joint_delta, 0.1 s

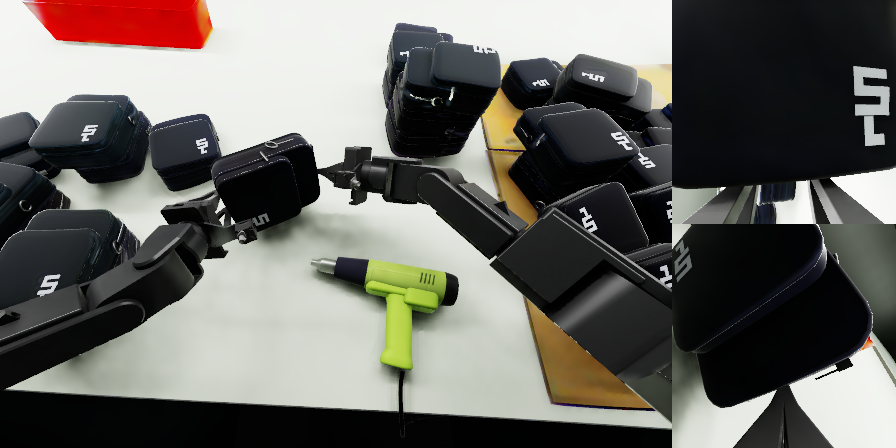R joints -33 16 48 -74 23 29 -19, 592 58 98, 33 91 -24, 71 -7 71, 0. L joints 15 -54 -61 109 -23 14 -38, 512 232 104, 92 -15 -36, -39 -21 -90, 35. Torso joints 74. Base. Camera 218 26 546, 50 0 -87, 1 -100 0

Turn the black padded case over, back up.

R523495515509542428455500 L480524490450401556513501 B500500500
